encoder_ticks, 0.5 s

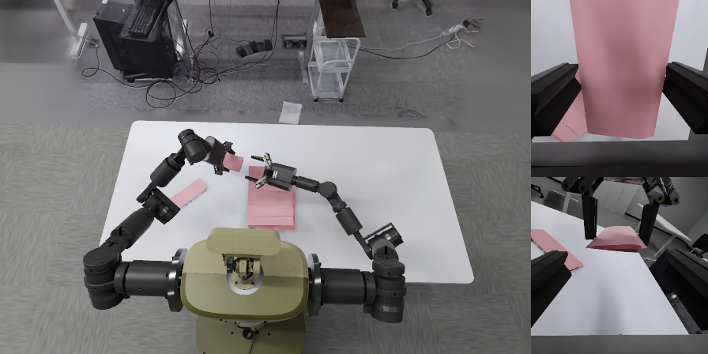R joints -62 73 54 -88 88 41 -87, 506 30 222, 37 91 -20, 85 -24 47, 76. L joints -139 -97 133 -91 -32 104 -129, 538 115 205, 26 -32 -91, 90 -27 35, 66. Camera -142 -41 1379, 46 0 -89, 4 -100 2
1342,2876,2664,1052,3046,2510,1063,76,464,943,3559,1008,1684,3234,584,66

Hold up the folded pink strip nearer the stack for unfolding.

1359,2916,2652,1089,3018,2503,1071,77,464,943,3559,1008,1684,3234,584,64
